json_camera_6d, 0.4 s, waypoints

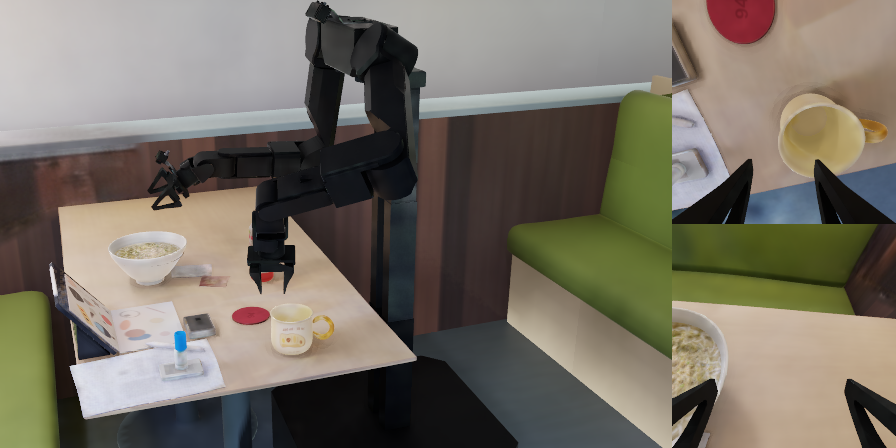R -509 -73 2243, -84 55 1, -30 -47 83, 99. L -139 141 1756, -1 88 47, 100 -1 5, 47. Base. Camera 879, 0 -94 -34
{"right": {"position": [-0.509, -0.073, 2.243], "rotation": [-0.461, -0.689, -0.559, -0.299, -0.473, 0.829], "gripper": 0.099}, "left": {"position": [-0.139, 0.141, 1.756], "rotation": [-0.050, -0.471, 0.881, 0.999, -0.013, 0.049], "gripper": 0.047}, "base": [0.000, 0.000, 0.000]}

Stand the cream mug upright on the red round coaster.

{"right": {"position": [-0.509, -0.073, 2.243], "rotation": [-0.461, -0.689, -0.559, -0.299, -0.473, 0.829], "gripper": 0.099}, "left": {"position": [-0.140, 0.153, 1.752], "rotation": [-0.049, -0.470, 0.881, 0.998, 0.004, 0.058], "gripper": 0.047}, "base": [0.000, 0.000, 0.000]}
